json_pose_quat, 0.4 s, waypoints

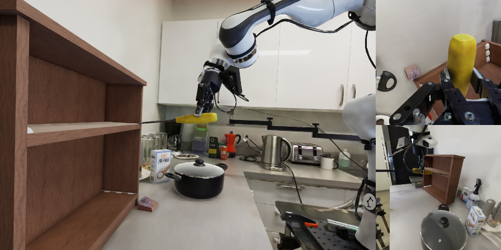R 507 -78 362, 20 39 -90, 19 88 43, 35. Camera 424 530 354, 19 -98 -4, -98 -20 5
{"arm": {"position": [0.507, -0.078, 0.362], "rotation": [0.079, 0.114, 0.968, 0.211], "gripper": 0.035}}

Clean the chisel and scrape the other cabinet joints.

{"arm": {"position": [0.445, -0.066, 0.333], "rotation": [0.084, 0.105, 0.970, 0.200], "gripper": 0.000}}
